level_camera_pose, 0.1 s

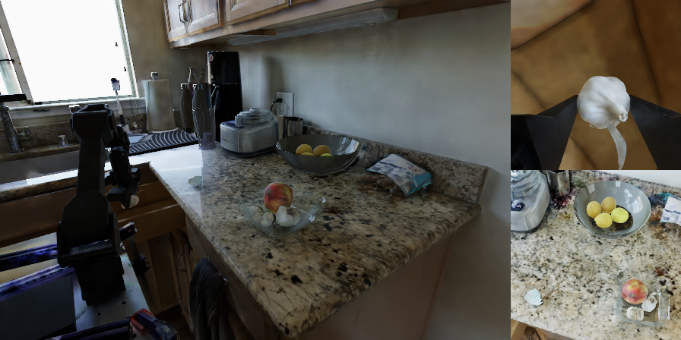R -463 441 855, -4 99 10, -9 -10 99, 56. Camera 360, -1 36 93, 100 3 0
R384610464496599510491490599056

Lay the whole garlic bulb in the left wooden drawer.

R384618464497599510491490599051
